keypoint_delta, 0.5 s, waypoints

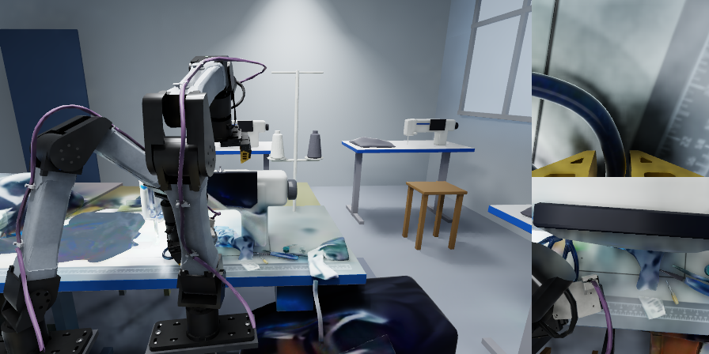R -115 166 790, -5 89 46, 99 -1 13, 93. L -229 454 776, 8 98 15, 30 12 -95, 11. Camera 467, 0 26 96, 100 0 0

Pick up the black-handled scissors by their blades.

R500500500 L421494454497500487520505468
